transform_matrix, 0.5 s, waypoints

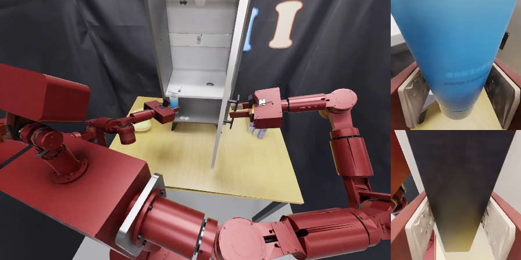R 403 -305 533, -7 93 -37, 100 8 0, 30. L 538 0 344, 87 -35 -36, -37 -93 0, 38. Base. Head 0 46. Camera -19 -312 903, 61 21 -76, 34 -94 1
right matrix: -0.031 0.997 -0.069 0.403 0.371 0.076 0.926 -0.305 0.928 0.002 -0.372 0.533; gripper: 0.030
left matrix: 0.332 -0.372 0.867 0.538 -0.130 -0.928 -0.348 0.000 0.934 0.003 -0.357 0.344; gripper: 0.038
base: 0.000 0.000 0.000
head: 0.000 0.802

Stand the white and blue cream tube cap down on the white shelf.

right matrix: -0.031 0.997 -0.070 0.403 0.371 0.077 0.925 -0.305 0.928 0.003 -0.372 0.533; gripper: 0.000
left matrix: 0.345 -0.313 0.885 0.655 -0.107 -0.950 -0.294 -0.020 0.932 0.007 -0.362 0.381; gripper: 0.027
head: 0.000 0.801
